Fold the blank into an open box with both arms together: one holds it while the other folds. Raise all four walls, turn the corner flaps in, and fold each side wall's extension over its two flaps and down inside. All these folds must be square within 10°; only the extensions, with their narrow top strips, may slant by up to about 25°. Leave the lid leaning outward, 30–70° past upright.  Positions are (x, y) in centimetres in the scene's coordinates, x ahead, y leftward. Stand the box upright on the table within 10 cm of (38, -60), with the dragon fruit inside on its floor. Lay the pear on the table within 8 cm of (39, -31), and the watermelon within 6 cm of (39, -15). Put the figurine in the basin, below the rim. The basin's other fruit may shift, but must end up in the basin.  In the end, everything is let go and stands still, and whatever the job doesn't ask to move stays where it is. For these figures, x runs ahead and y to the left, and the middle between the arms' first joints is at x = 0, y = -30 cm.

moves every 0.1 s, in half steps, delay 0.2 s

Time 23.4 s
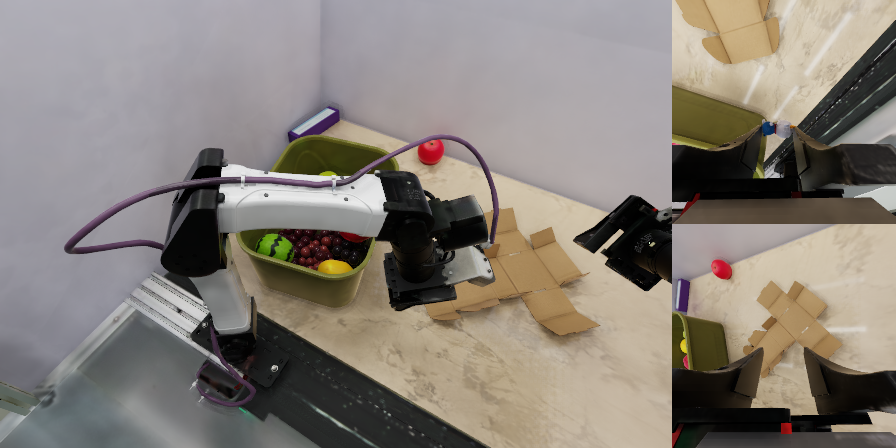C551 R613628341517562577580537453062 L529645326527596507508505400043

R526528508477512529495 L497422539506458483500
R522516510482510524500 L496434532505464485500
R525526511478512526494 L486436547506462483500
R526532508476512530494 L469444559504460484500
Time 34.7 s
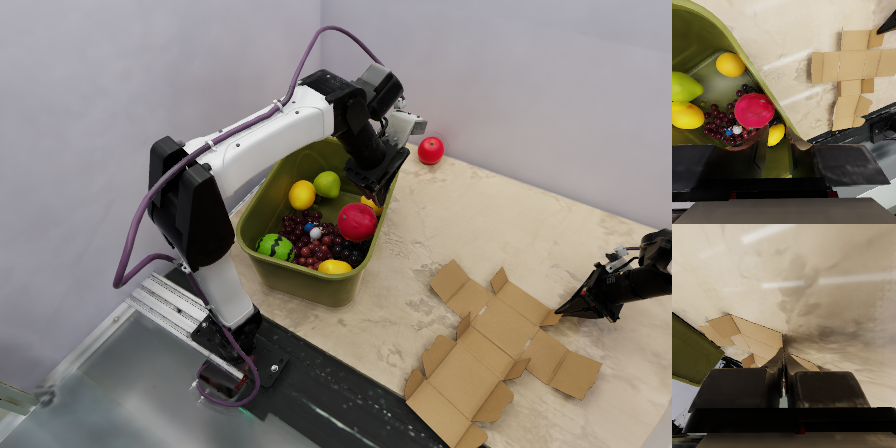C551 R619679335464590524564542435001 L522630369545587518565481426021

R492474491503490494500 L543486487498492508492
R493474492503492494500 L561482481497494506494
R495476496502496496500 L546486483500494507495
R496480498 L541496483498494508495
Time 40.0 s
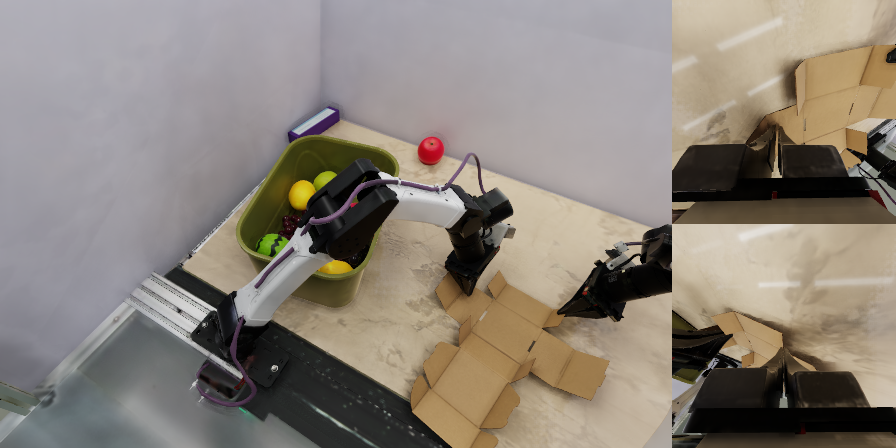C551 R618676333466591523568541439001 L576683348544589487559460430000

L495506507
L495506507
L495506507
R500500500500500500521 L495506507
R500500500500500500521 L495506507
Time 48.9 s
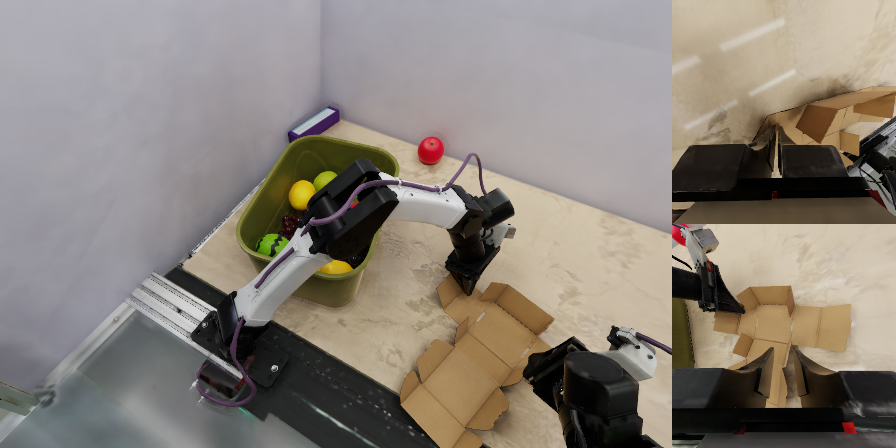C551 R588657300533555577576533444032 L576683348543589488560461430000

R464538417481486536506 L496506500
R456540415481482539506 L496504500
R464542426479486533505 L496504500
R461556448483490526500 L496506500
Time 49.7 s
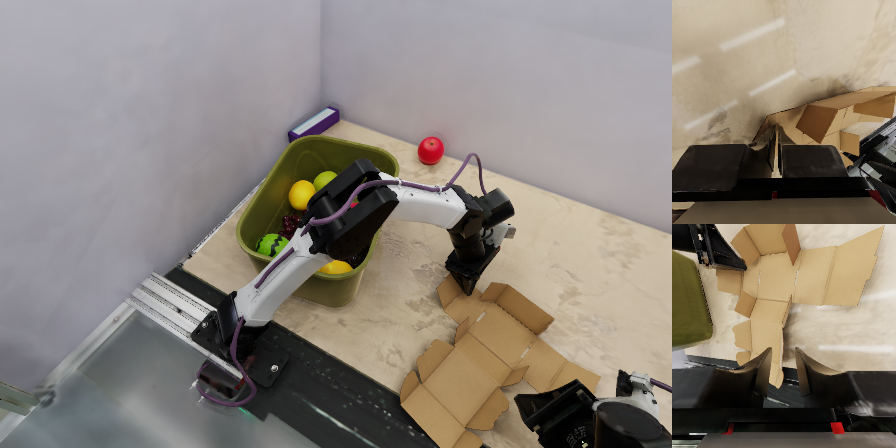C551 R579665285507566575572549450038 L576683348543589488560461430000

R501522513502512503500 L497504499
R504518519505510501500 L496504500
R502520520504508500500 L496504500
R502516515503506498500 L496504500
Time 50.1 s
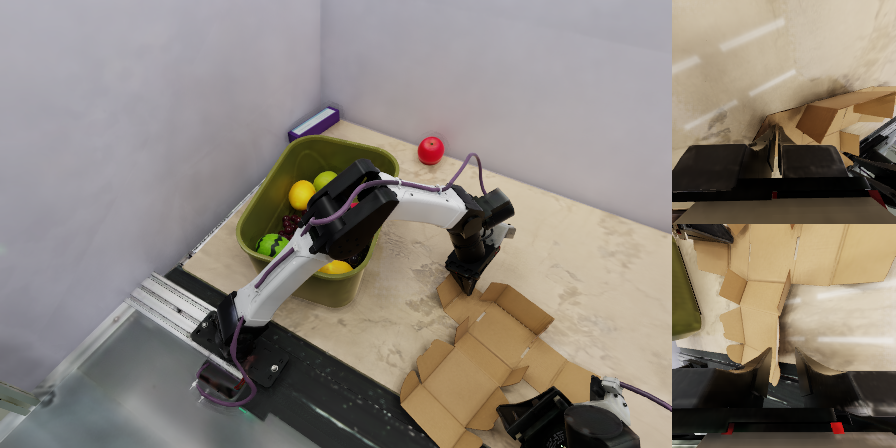C551 R575671284503570572571549449038 L576683348543589488560461430000

R500512516503506498500 L497504499
R500512516504506500500 L496504500
R501516518504506500500 L496504500
R502520515502506499500 L496504500
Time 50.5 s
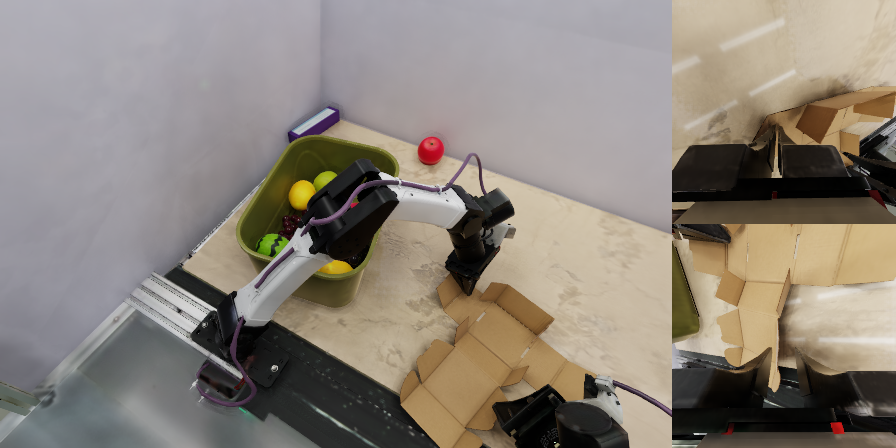C551 R574673285504570572571549449038 L576683348543589488560461430000

R502514515503504498500 L496504500
R502506512504504500495 L496504500
R503502510506504499495 L496504500
R504502507504504500490 L496504500
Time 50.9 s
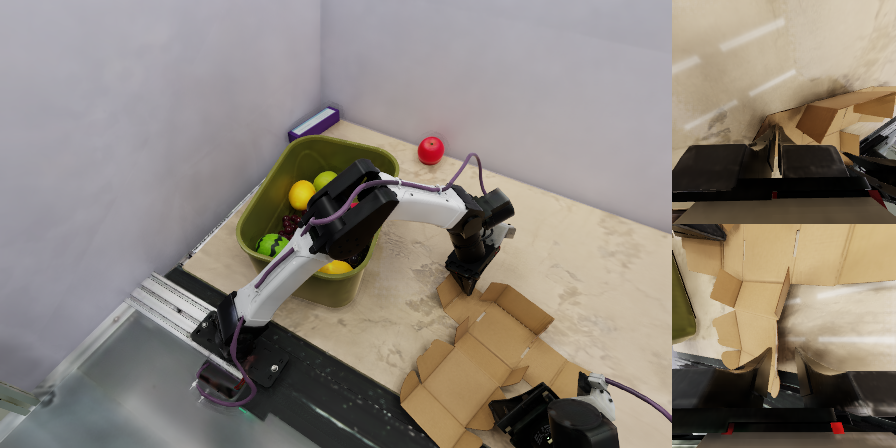C551 R574676286504570571570549448037 L576683348543589488560461430000

R505504504503504498490 L496504500
R505504504503504498490 L496504500
R505504501502504499490 L496504500
R504500502502504499490 L496504500
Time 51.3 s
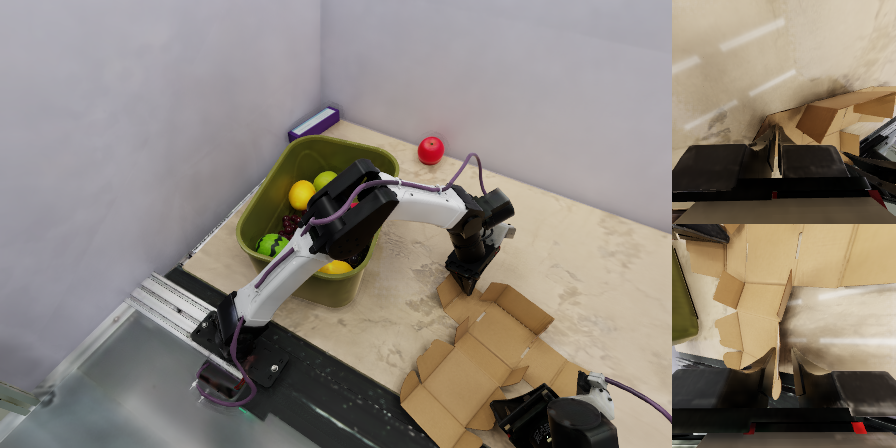C551 R574676287504569572570549448023 L576683348543589488560461430000

R504498502502502499490 L496506500
R503498501502502499492 L496506500
R500500500500500500493 L496504500
R500500500500500500495 L496506500
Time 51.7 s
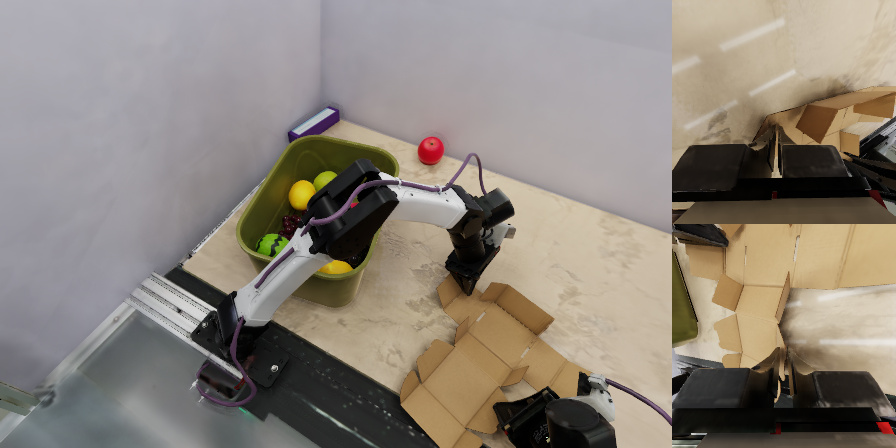C551 R574676288506568573569550448010 L576683348543589488560462430000

R502504496497500499495 L497504499
R504508491494500497495 L497506499
R505512488494498497500 L497504499
R506512490493498495500 L496504500
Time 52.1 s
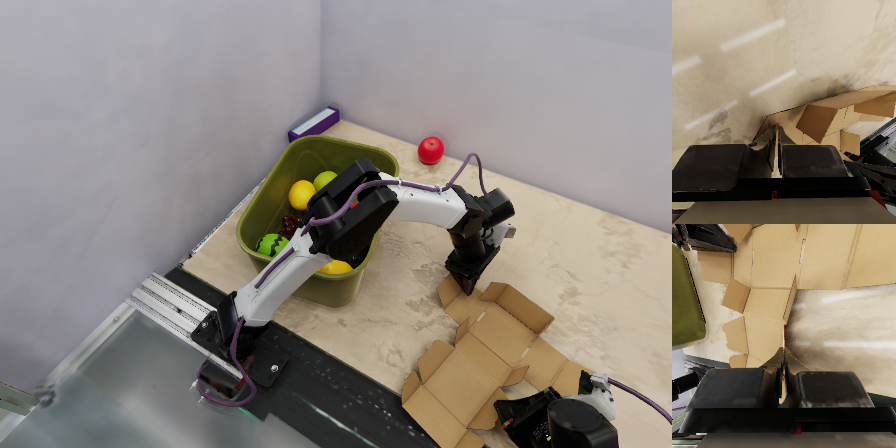C551 R574675289505566575568553449003 L576683348543589488560462430000

R506512490493498495500 L496506500
R503512489493496495500 L496504498
R503510489493496495505 L496506498
R503510489493496495500 L496504498
R503510489493496495500 L497504499
R503510489493496495500 L496504500
R502508492495498496500 L497504499
R502508492495498496500 L496504498
R502508492495498496500 L497504499
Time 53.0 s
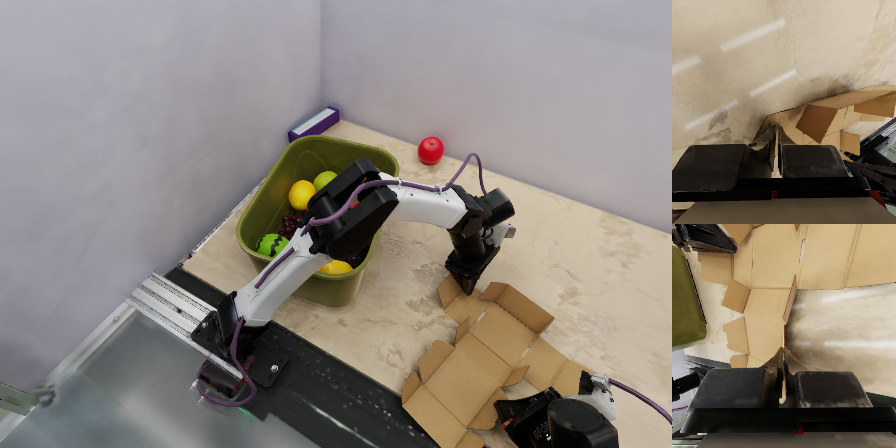C551 R574675289505566575568553449002 L576683348543589489560462430000

R503508494 L497504499
R503508494 L497504499
R503508494 L497504499
R503508494 L497504499
R503508494 L497504499
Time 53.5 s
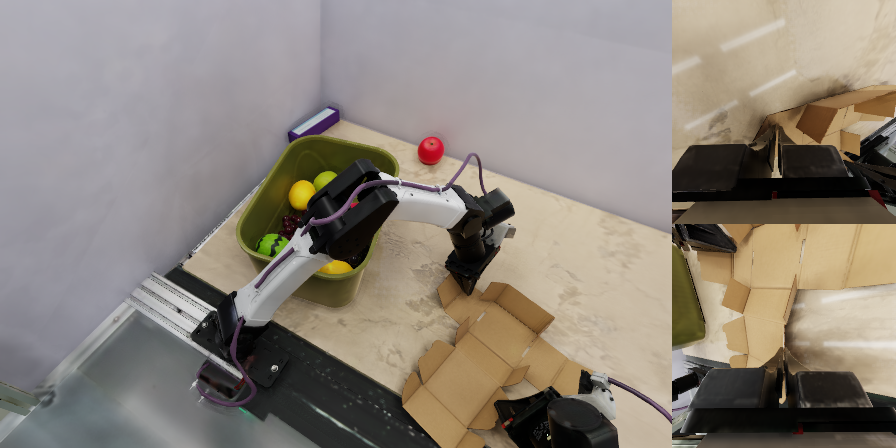C551 R574674289505566575568552449002 L576683348543589489560462430000

R503508494 L497504499
R503508494 L497504499
R503508494 L497504499
R503508494497500499490 L497508499
R501508495 L497512499
R502490503 L497512499
R503472514498500497498 L497512499
R513458523496500500498 L497512499
R518446531493500508499 L497512499
R520438539492500523499 L496512500
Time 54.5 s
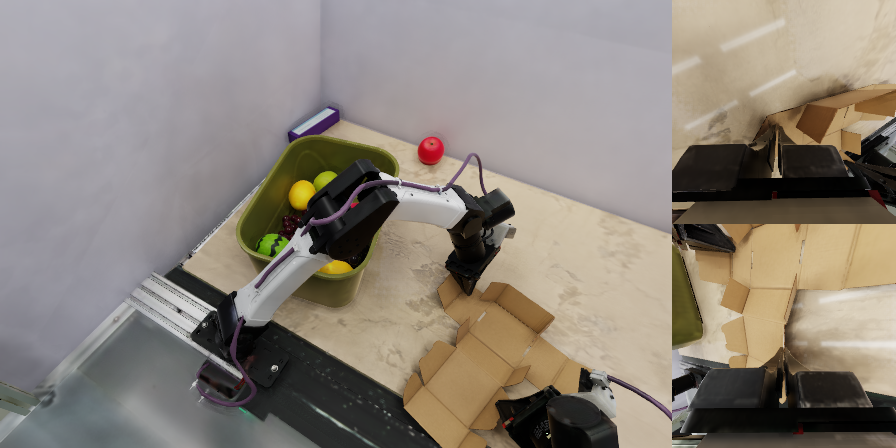C551 R575674289507568573570549448002 L576683348543589488560462430000

R514430549494498533499 L495512503
R513426559493500541499 L493512504
R517426566494502545499 L491512505
R511434560504504535499 L491512505
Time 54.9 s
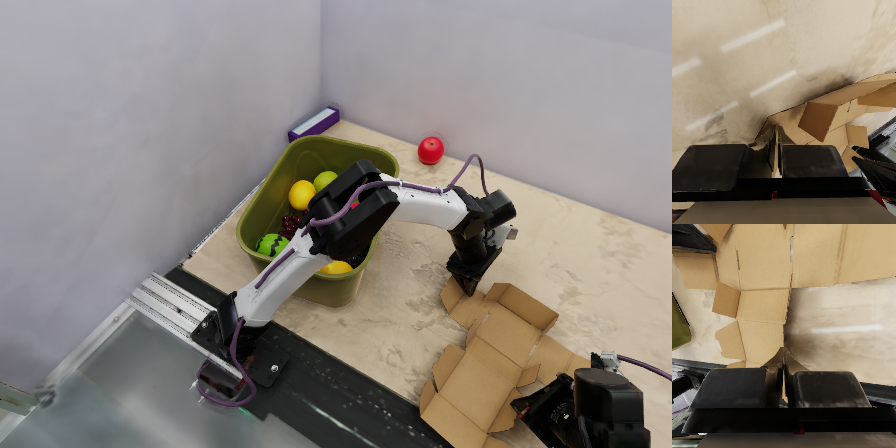C551 R581671289502581558568541440001 L576683348544589488559462429000

R516436564507506533499 L491512505
R521438564510510526499 L491512505
R525436568510510526499 L491512505
R522444566514512520499 L491512505
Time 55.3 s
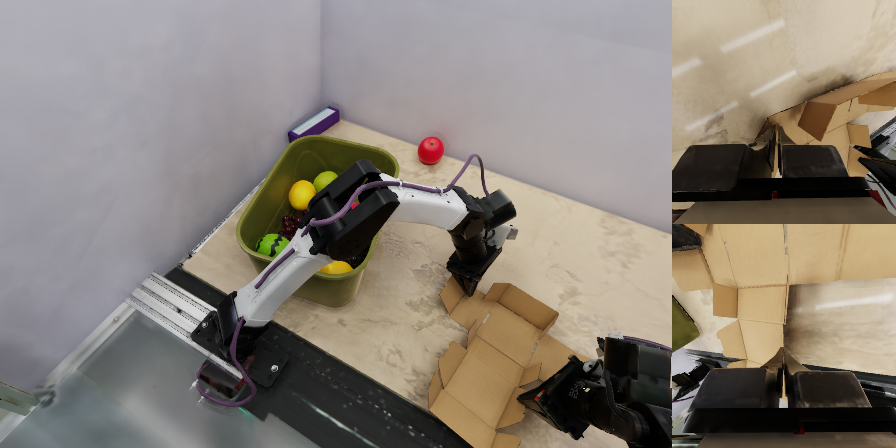C551 R582669290489588547563542435001 L576683348544589488559462429000

R523448568518512515499 L490512503
R525446568520514511499 L490512503
R527448572517514513499 L490512503
R530452573517514513499 L490512503
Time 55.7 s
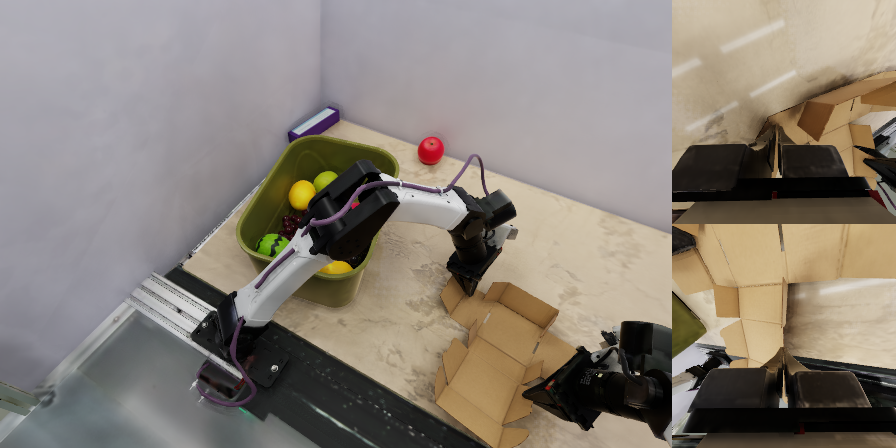C551 R584668291480590539559542431001 L576683348544589488559462429000

R531452574519514512499 L490512503
R533452573519514510499 L490512503
R530454573524514505499 L490512503
R526456570528514500499 L490512503
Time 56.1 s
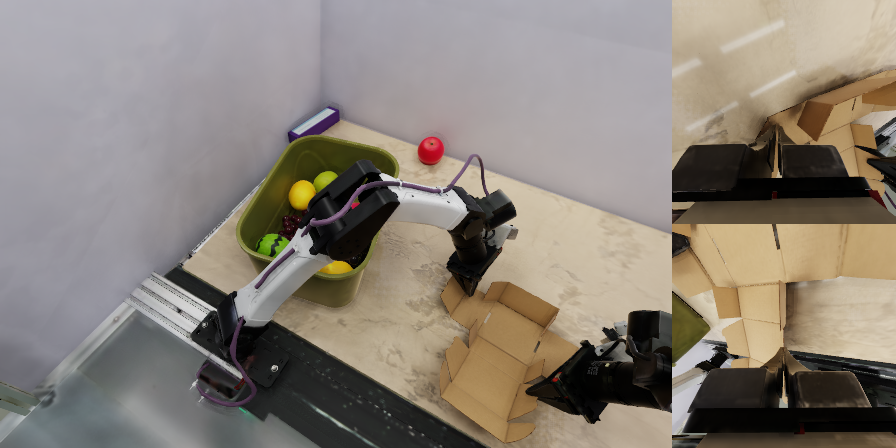C551 R585667292473591532555541428001 L577683348544589489559462429000

R525458568531516498499 L490512503
R525458568530516497499 L490512503
R525458568530516497499 L490512503
R524460567530516497499 L490512503
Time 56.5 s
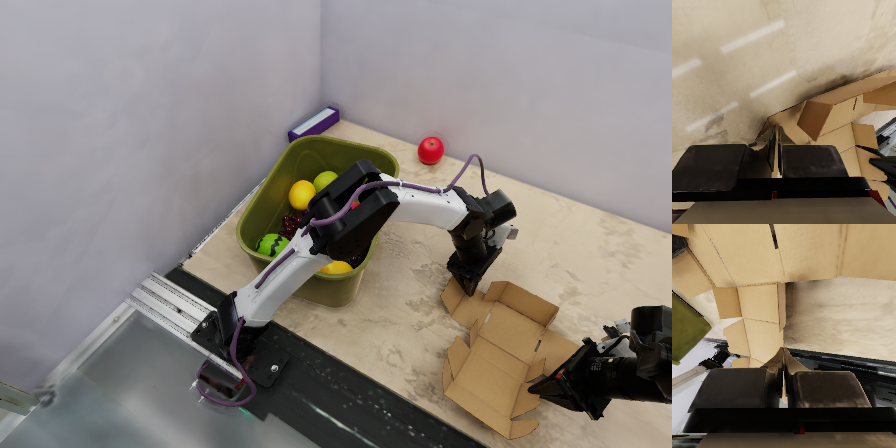C551 R586666293471591530554541427001 L577683348544589489559462429000

R521466562528514496499 L490512503
R520472560527512494499 L490512503
R521478557526508492499 L490512503
R522484554524506493499 L490512503
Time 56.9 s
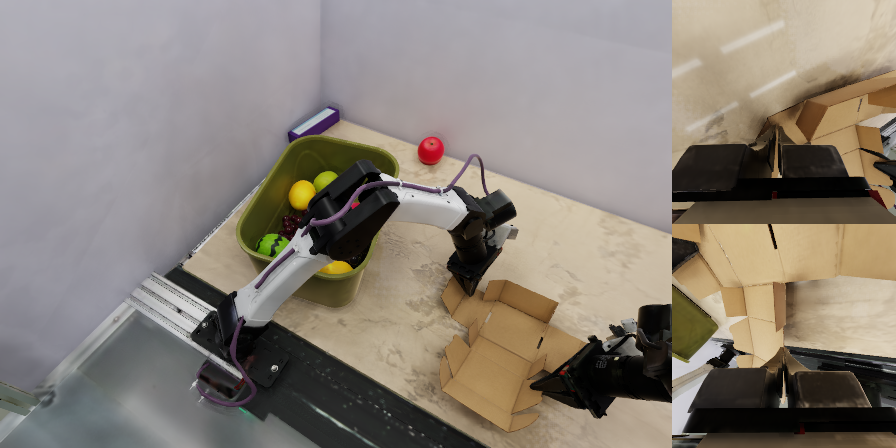C551 R586664294471590532551543425001 L577683348544589489559462429000

R522490550523502492499 L489512501
R521492548523502492499 L489512501
R521494545522500490499 L488512500
R521494545522500490499 L490512499
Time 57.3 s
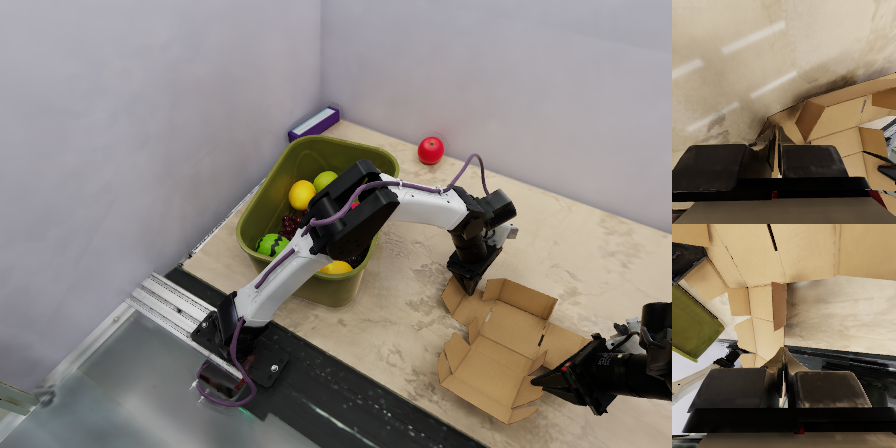C551 R586662295471589534548544424001 L577683348544589489559462429000

R520494544522500490499 L489512497
R518494540520498491499 L488512495
R517494538520498491499 L490512494495500503500
R516496537518498492499 L489512493495500503500
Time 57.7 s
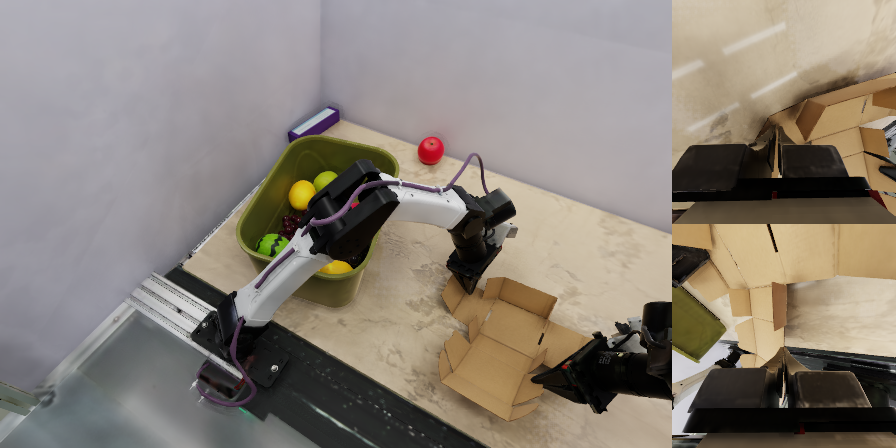C551 R586662296471589535547545424001 L577683349544589490559463429000

R515496535518498492499 L489512493495502503500
R515496535517498490499 L491512492493502504500
R514496533516496491499 L490512490493502504500
R513496531516496491499 L490512490493502504500
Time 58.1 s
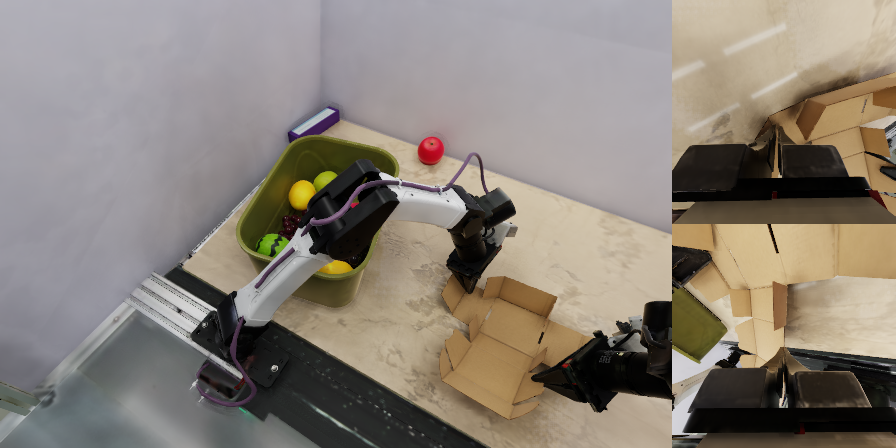C551 R587662296472589536547546425001 L577683350544589491559463429000

R510496526514496492499 L489512485493502504500
R510498522510496494499 L490512483490502503500
R508498518509496495499 L489514481490502503500
R507498517509496495499 L489514481490502503500
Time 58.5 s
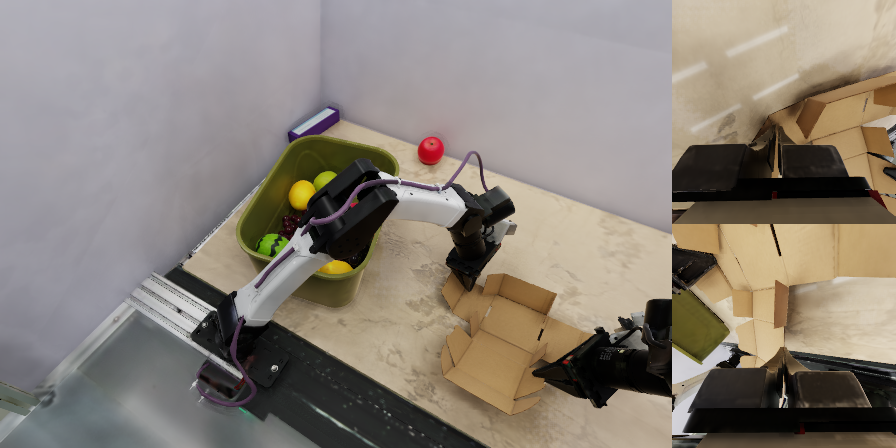C551 R588662298473588539548547426001 L577683351545589493560464428000

R506500515509496495499 L488514479489502504500
R506500515507496496499 L489512481489502504500
R505500513507496496499 L488512479489502504500
R505500513507498496499 L488512479489502504500
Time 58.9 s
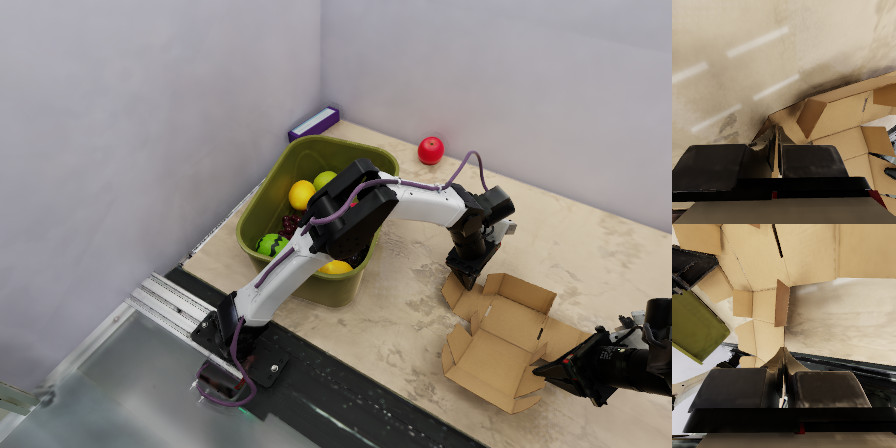C551 R588662299474588540548548426001 L577683351545589493560464428000

R503500510505498497499 L488514479489502504500
R502502508 L489514476489502504500
L488514475489502504500
R495504491 L489514472489504504500
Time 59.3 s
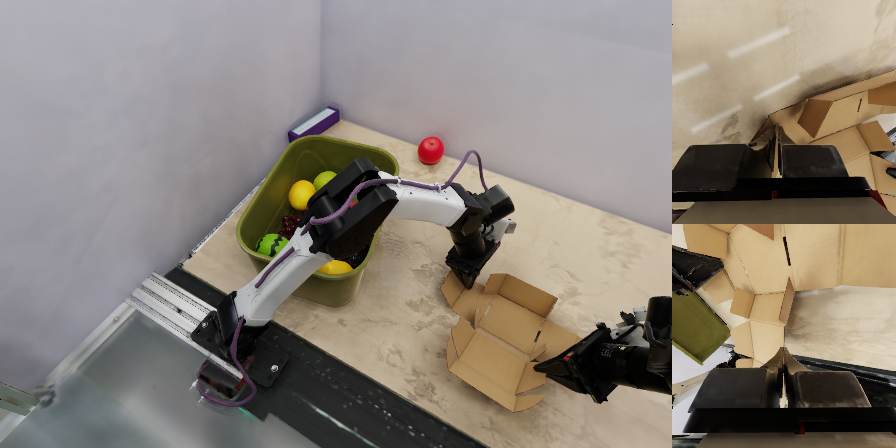C551 R589661301475587543550549429001 L577683352545589494560465428000

R490508483491498505499 L488514470487504505500
R484510477488498507499 L488514470487504505500
R482510473486498508499 L488514470487504505500
R483510475488498507499 L488514470487504505500
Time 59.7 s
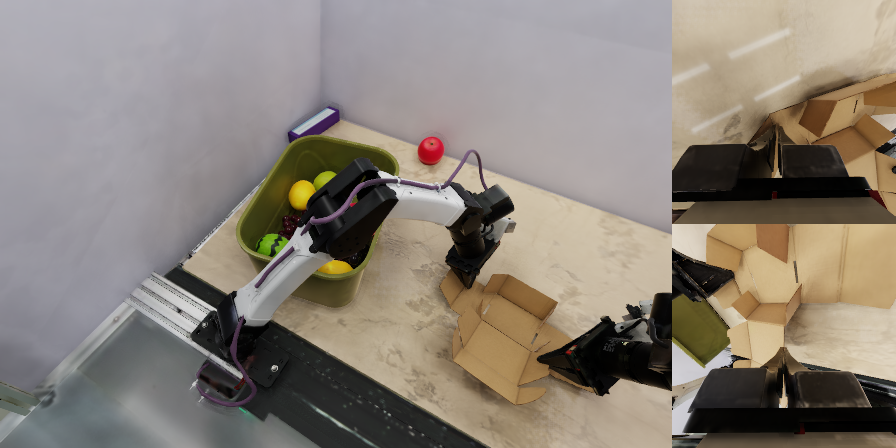C551 R591660304478585548551551431001 L577683353545589494560465428000

R492506486493498504499 L493486483492502502500
R500502500500500500499 L499460498498500501500
R500500500 L499458498
L502448499497490495500
L508438498494480485500
R498502488 L512428498493470479500
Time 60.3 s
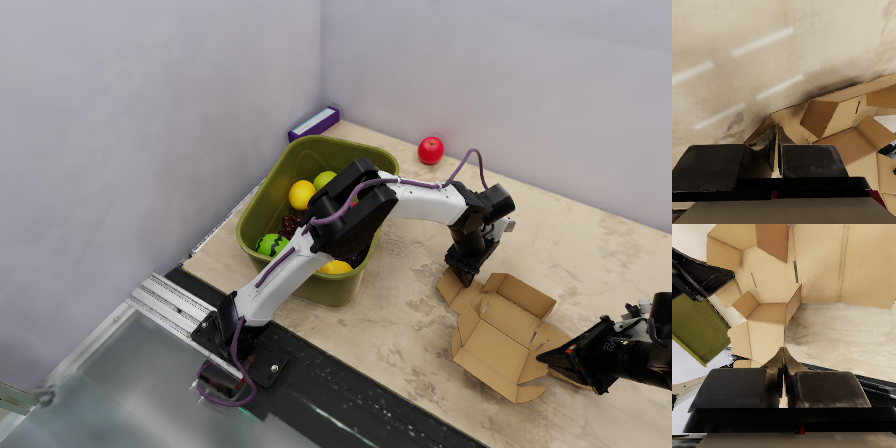C551 R591660305477584548550553432001 L575683354542591496562469428000

R492502482 L515418498492464474500
R487502473 L530416508494466462500
R483502466 L546414520499472450500
R479506459 L547414510500480452500
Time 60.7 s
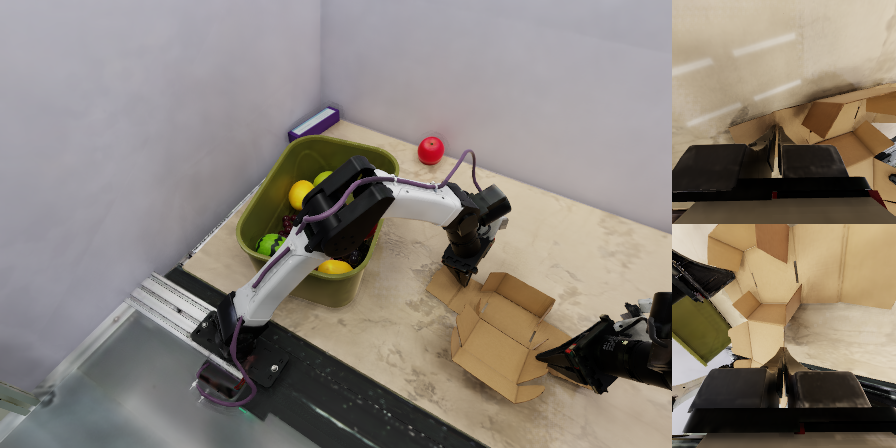C551 R591660305477584549551553432001 L574683354543590501569468435000

R474512455493500500499 L542414501498488457500
R474518455489500501499 L570414506500492463500
R476522454488500502499 L599414512499494466500
R479522459488500502499 L604414512498496469500
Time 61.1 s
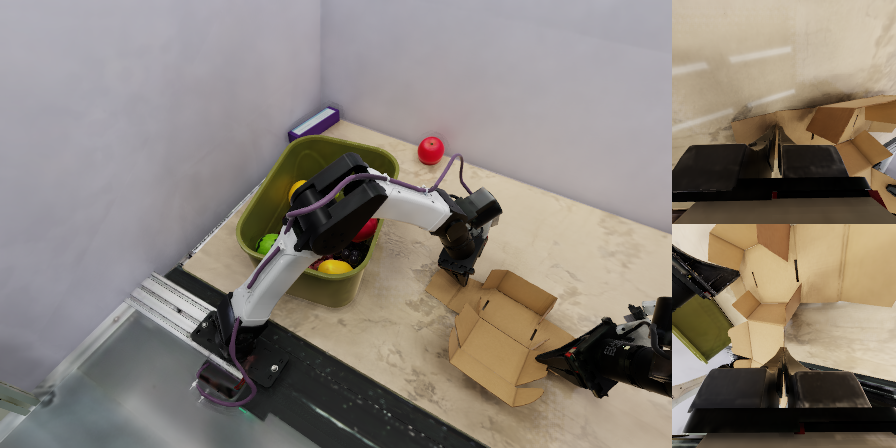C551 R589658303479583552551555434001 L574682354550586506572463441000

R484520463488502502499 L611420489495498471500
R488518468489502501499 L600434457490500478500
R490518471489502501499 L583436448489502481500
R492518470488502500499 L582434434488504479500
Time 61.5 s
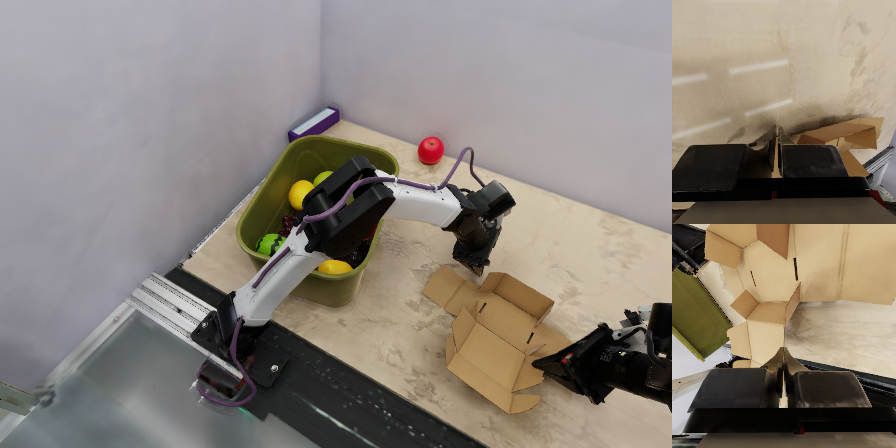C551 R587659301478583552551555434001 L584680359554583511571461442000

R493518472488502500499 L574432432489502481500
R492514474489502501499 L560428436488500479500
R496510481493502500499 L545426433488500479500
R498506492 L521428435486502483500
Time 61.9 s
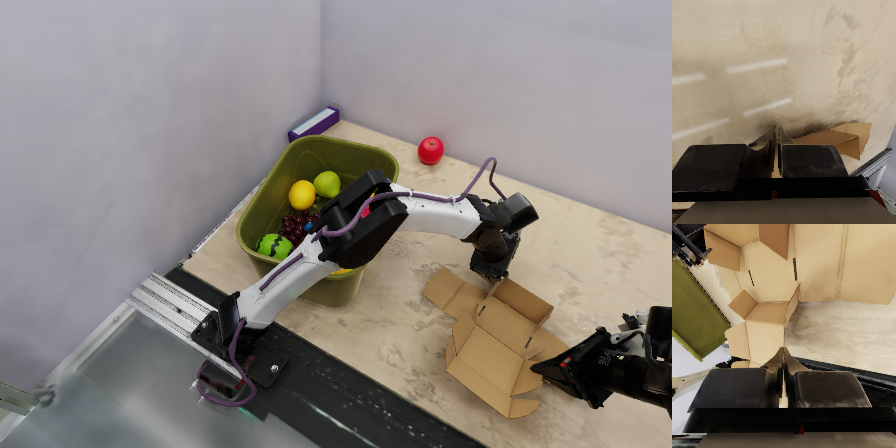C551 R586660299478584550551553432001 L592681352554584511571462441000

L511424438482504485500
R499498505 L507412440481506483500
R499496505 L503408436479508484500
R500496504 L504408438479508484500
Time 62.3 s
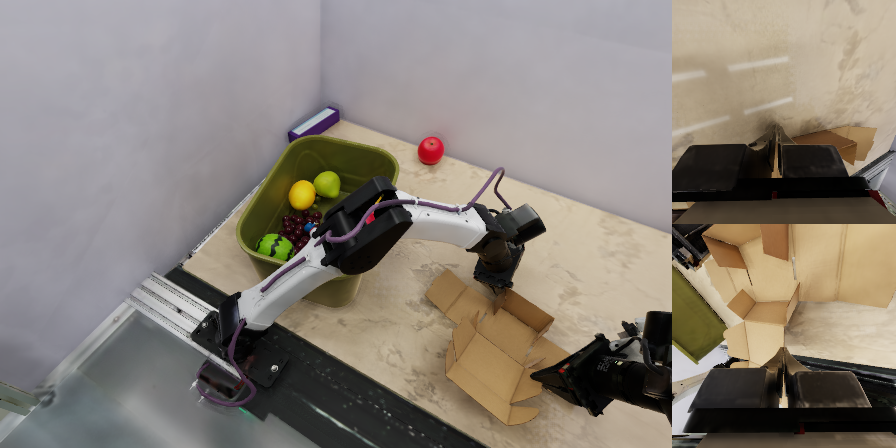C551 R586661297479586547550551430001 L592683348552585511573464442000

R500496504 L506408439479510484500
R500496504 L510406441478510482500
R500496504 L510406441478510482500
R500498504 L510406437478510482500
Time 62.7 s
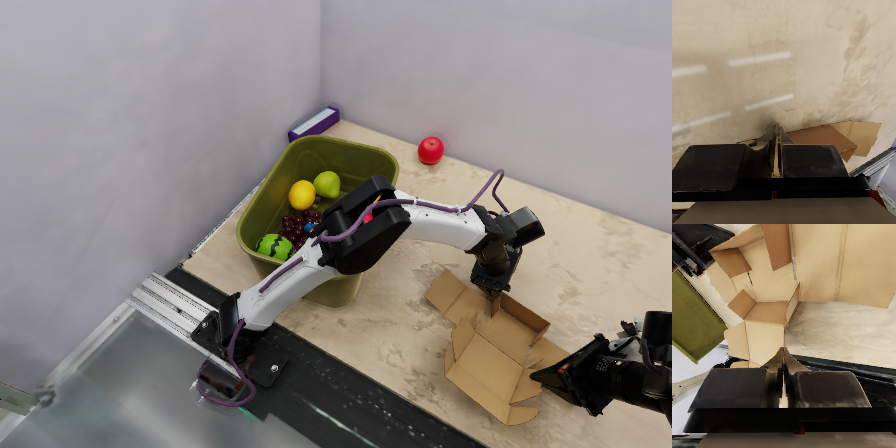C551 R586661297479586547550550430001 L589683346549587509573465442000

R500498504 L510406437478510482500
R500498504 L511406434478510482500
R500498504 L514406436480510481500
R500498504 L518406439479510480500
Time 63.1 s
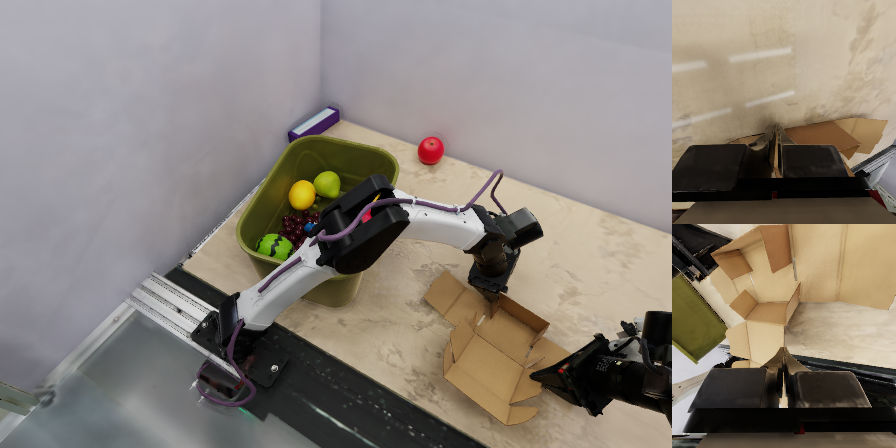C551 R586661297479586547550551430001 L587683344547588507574466442000

R502498503 L522406446481508479500
R502498503 L523406448481508479500
R502498503 L523408448483508478500
R502498503 L523406448483508478500
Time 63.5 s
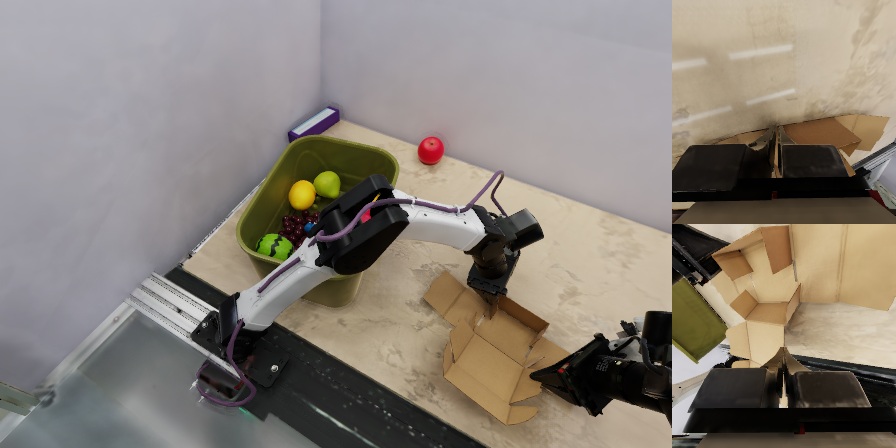C551 R586661297479586547550551430001 L586683343546589507574466442000

L525410451483508478500
L532414463485506474500
L530432480489506476500
L521460497494502485500
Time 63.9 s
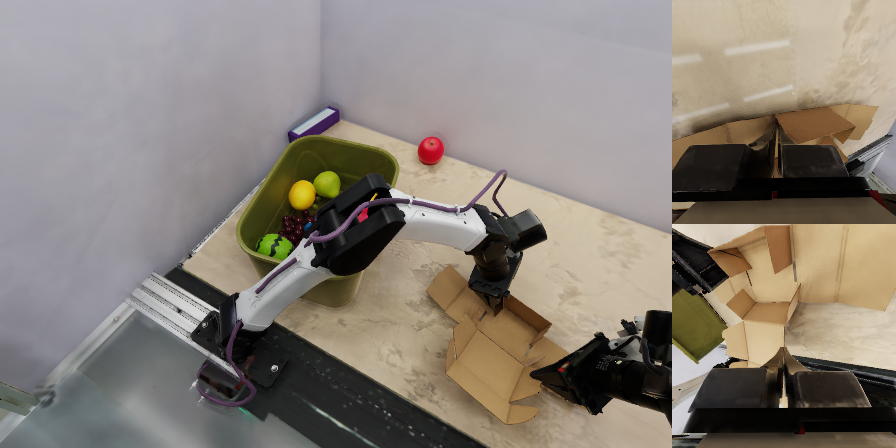C551 R586661298479585548551551431001 L586678338547588502572463442000

R500502496 L512490509498500492500
R501504495 L503508514
R501504495 L502512515
R501502495 L500512512
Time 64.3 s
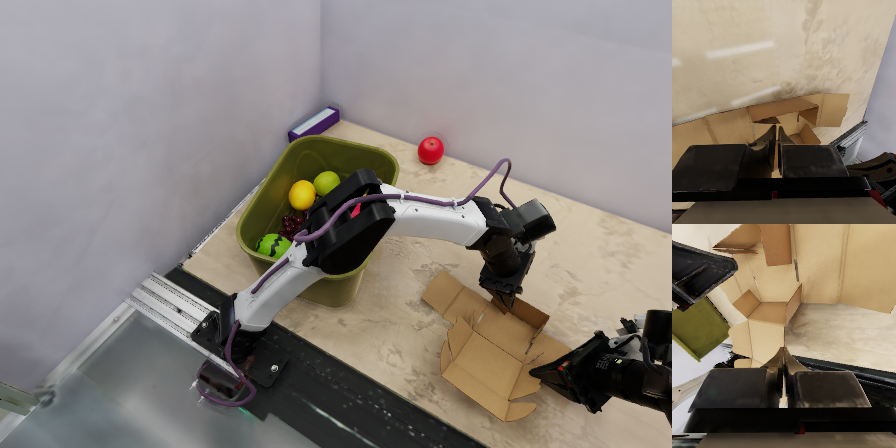C551 R586660298478584549551553432001 L589670334555584496567453442000

R501502495 L497514511
R501502495 L497514511
R501502495 L497514511
R501502495 L496514509
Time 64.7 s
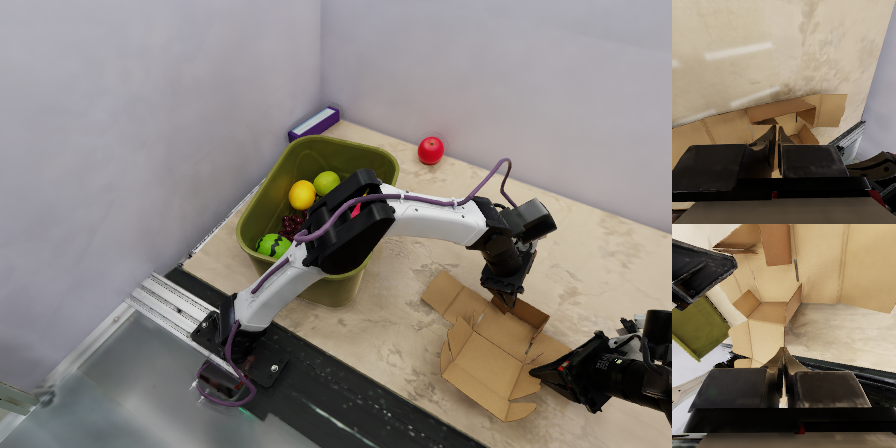C551 R586660298478584549551553432001 L590669334556583496566453442000

R500502496 L496512505
L498512501
L497512499
L497512499
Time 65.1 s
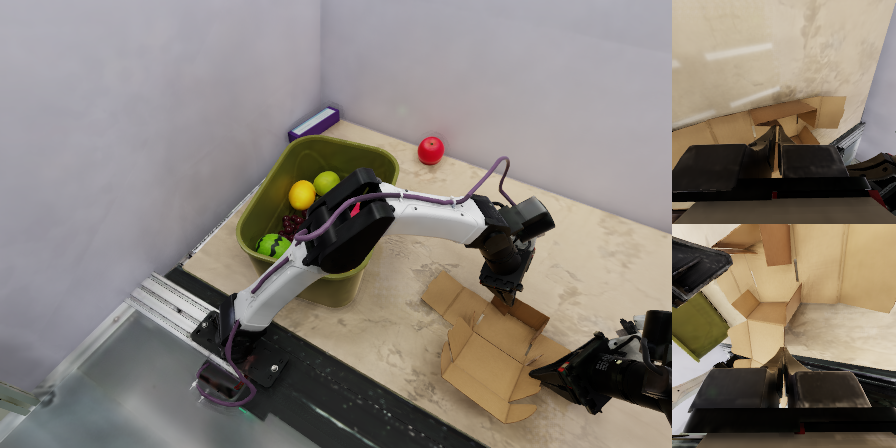C551 R586661297478585548551552431001 L590669335556583497567453443000

L499508498
hold
hold
hold
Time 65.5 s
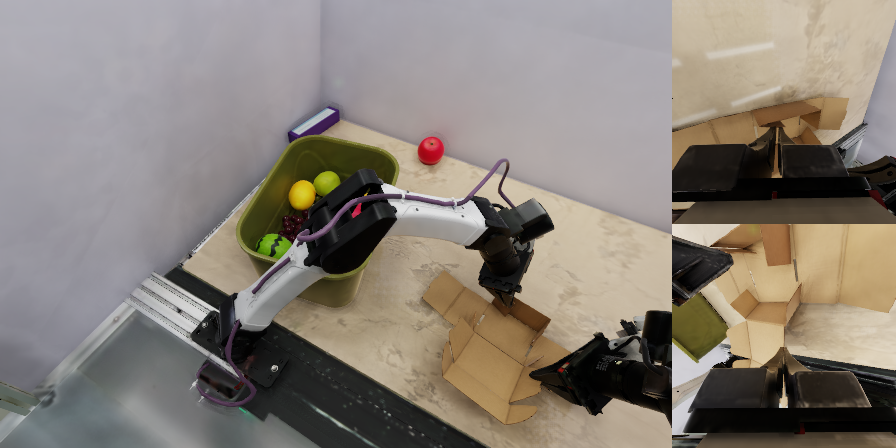C551 R586661297479585547551551431001 L590671336555584497568454443000

hold
L496504481502486503507
L496510468501474506507
L495510471501472506507
L495504464501464506508
L501494469502456503508
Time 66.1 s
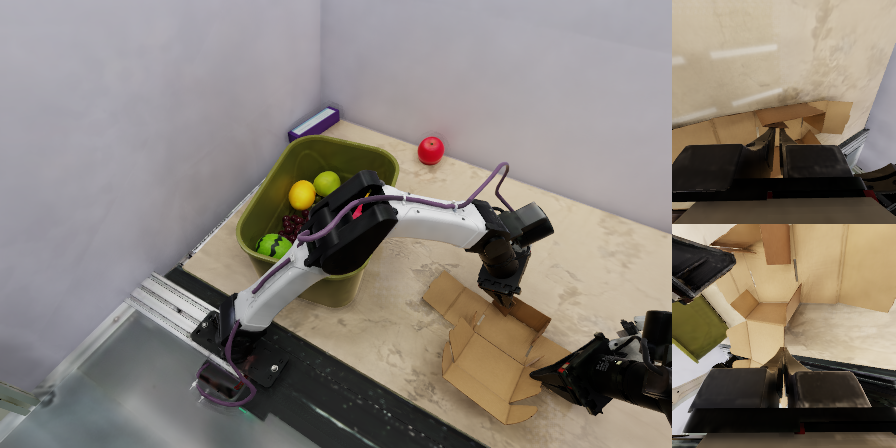C551 R586661297479585548551551431001 L589673335553585501572456446003

L500492479503448505513
L499492482503444505508
L496490489501456506505
L493492492501454506508
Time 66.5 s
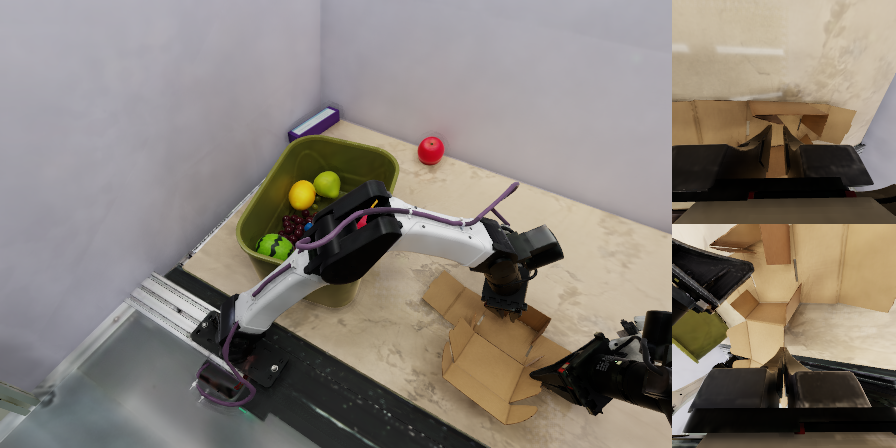C551 R586661297479585548551551431001 L589675330549587511582460458016

L497492495502452508508
L495496496502460508506
L494504494503458510507
L488510495503454514507
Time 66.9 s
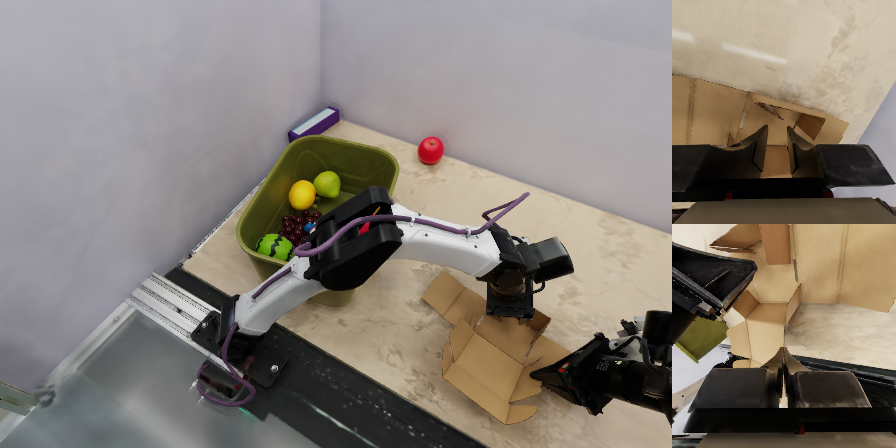C551 R586661297479585548551551431001 L591674328543587522589461477026

L489510501504446516512
L490508503504442516508
L481506504503456514505
L474506503503470514500
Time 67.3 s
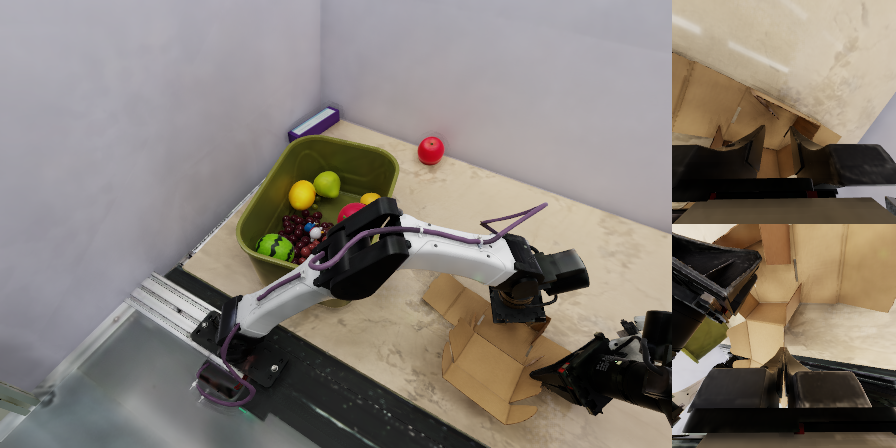C551 R586661297479585548551551431001 L592675328537588530593464492036

L470504503502482512500
L479500503503488510500
L485500502504492507500
L487500501503494505500
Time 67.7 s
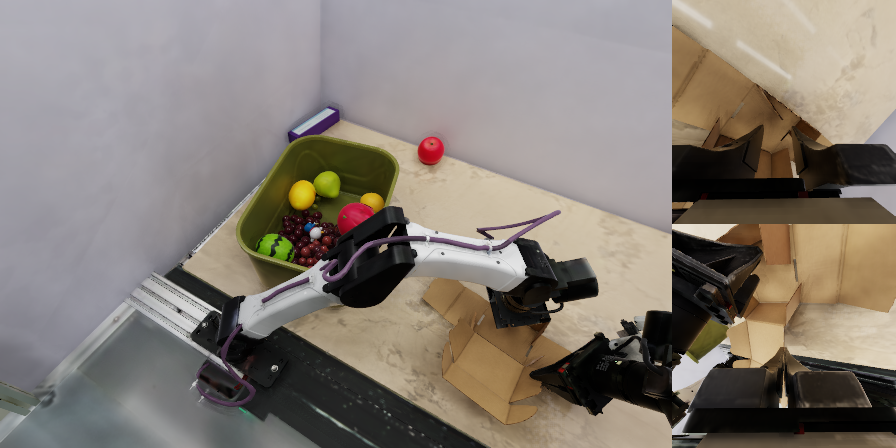C551 R586661297479585548551551431001 L591675328529589534595468505039

L488502500503496505500
L492500498
L495500499
hold
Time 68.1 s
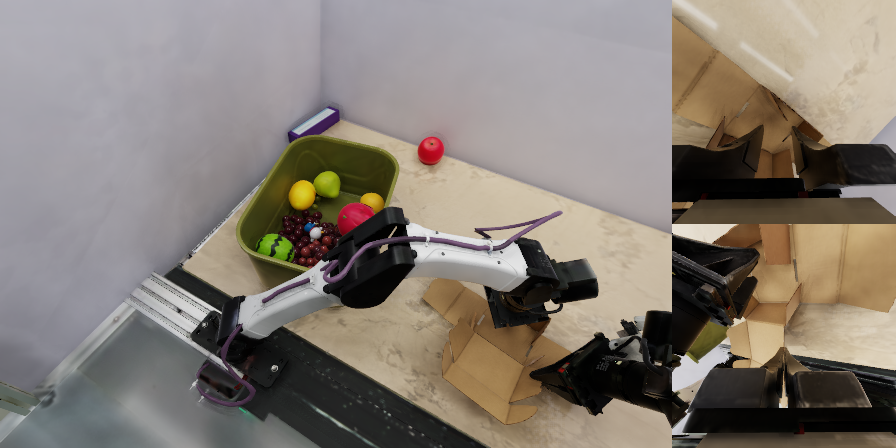C551 R586661297479585548551551431001 L590675328526590536595470507039

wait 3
L501500513
L501500525
L499500535
L499500542
L498502540
L497500532
